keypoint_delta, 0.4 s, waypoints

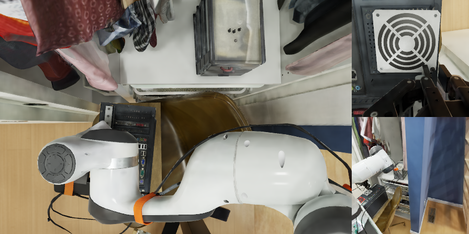R -168 809 -73, 0 100 0, -99 0 10, 20. Camera 731, 8 100 2, 100 -8 0

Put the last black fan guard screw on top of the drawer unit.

R500500500480500502520500498
